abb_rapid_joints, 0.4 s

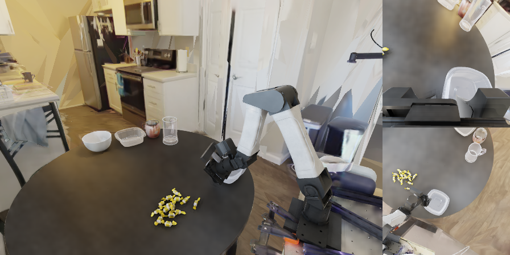R joints -13 123 39 43 9 -22, 378 -131 31, 68 -32 -66, -6 -92 38, 52. Camera 52 578 625, 51 -76 -41, -83 -56 0
MoveAbsJ [-12.9,123.0,38.5,42.7,9.0,-22.3], vmax, fine, tool0;
g_MoveTo 52.0;

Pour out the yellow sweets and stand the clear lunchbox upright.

MoveAbsJ [-12.5,109.1,36.4,30.1,7.2,-22.6], vmax, fine, tool0;
g_MoveTo 51.9;
